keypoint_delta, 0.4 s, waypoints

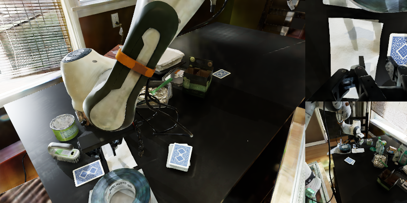R -166 512 399, 2 100 0, -88 2 -48, 39. Camera 546, -2 60 80, 100 4 0

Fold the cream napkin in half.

R513413506542498524457500477
